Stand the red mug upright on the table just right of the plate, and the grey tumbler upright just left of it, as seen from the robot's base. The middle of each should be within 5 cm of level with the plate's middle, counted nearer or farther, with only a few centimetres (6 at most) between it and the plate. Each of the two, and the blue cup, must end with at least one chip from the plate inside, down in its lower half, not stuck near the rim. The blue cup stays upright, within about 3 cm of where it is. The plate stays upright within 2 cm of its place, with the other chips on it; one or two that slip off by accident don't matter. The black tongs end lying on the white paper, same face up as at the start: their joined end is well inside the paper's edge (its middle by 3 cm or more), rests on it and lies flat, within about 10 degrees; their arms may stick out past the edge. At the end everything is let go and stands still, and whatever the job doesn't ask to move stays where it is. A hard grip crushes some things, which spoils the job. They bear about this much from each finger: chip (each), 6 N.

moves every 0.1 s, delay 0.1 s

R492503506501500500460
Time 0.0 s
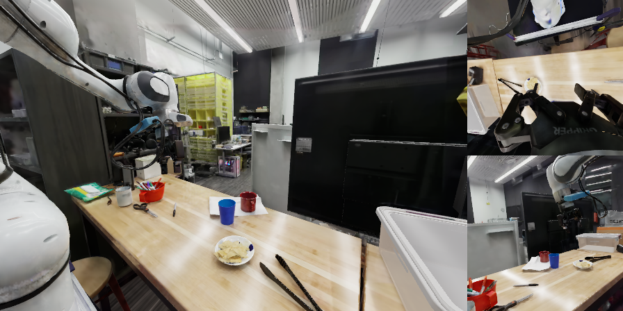C512 R446551392510596473427526564088e394465302

R485505513501499501460
R468511527502499501460
R454516539504499502471
R443521550505499502481
R437522555505499503491
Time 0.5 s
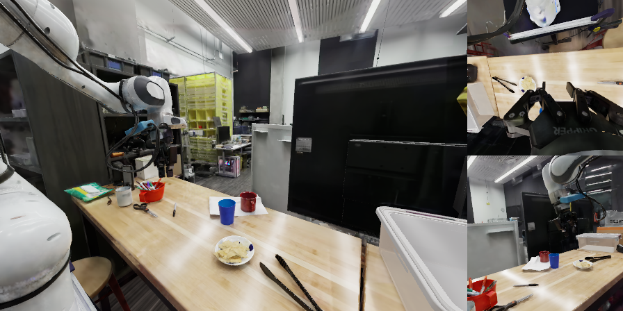C512 R435555401511596476425524561046e396464305

R435522558505499503500
R434521560504500504500
R434521562504500505500
R434522563504500505500
R433522563504500505500
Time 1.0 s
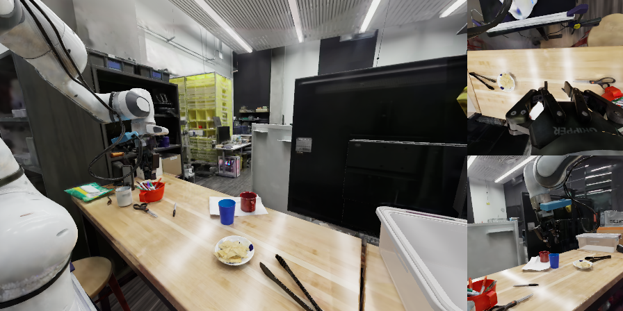C512 R411564421510598483422518559046e400463317

R433523563504500505500
R434523563504500505500
R436523564504499504500
R436523565504499503500
R436524566503499503500
